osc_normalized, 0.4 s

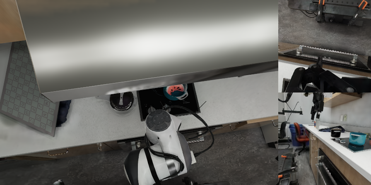R 365 21 175, -22 -13 -97, -16 98 -10, 88. Camera 333 131 1084, 31 -4 -95, -15 -99 -1

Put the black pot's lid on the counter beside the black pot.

[0.314, 0.178, -0.098, 0.030, -0.080, -0.112, -0.99]
